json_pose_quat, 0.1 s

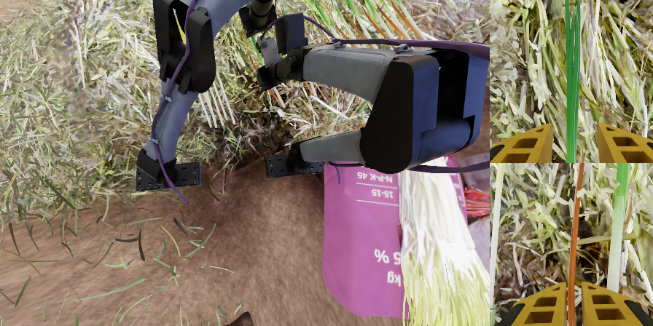R 306 -133 167, 50 24 -83, 39 -92 -3, 7. L 463 -118 209, 47 -4 -88, 24 -96 17, 29. Camera -83 -2 655, 19 -7 -98, -10 -99 5
{"right": {"position": [0.306, -0.133, 0.167], "rotation": [0.072, -0.938, -0.185, -0.283], "gripper": 0.007}, "left": {"position": [0.463, -0.118, 0.209], "rotation": [0.056, 0.961, 0.136, 0.234], "gripper": 0.029}}

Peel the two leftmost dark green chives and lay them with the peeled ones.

{"right": {"position": [0.307, -0.135, 0.168], "rotation": [0.062, -0.939, -0.183, -0.285], "gripper": 0.002}, "left": {"position": [0.462, -0.117, 0.207], "rotation": [0.051, 0.962, 0.135, 0.232], "gripper": 0.030}}
